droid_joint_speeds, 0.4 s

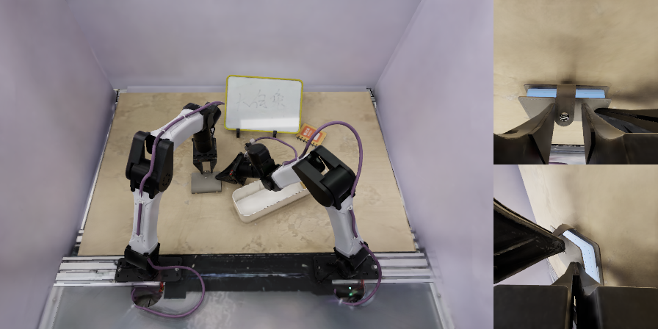R joints 40 123 58 35 -24 76, 319 98 30, 33 82 -47, -19 -43 -88, 0. L joints -22 126 100 -67 1 -27, 342 146 39, -7 1 -100, 8 -100 -1, 29. Camera -159 13 957, 49 -1 -87, -1 -100 1

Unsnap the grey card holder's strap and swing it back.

[0.00, -0.01, 0.01, -0.03, 0.01, -0.01, 1.00, 0.01, 0.01, 0.02, -0.03, 0.00, -0.01, 0.61]
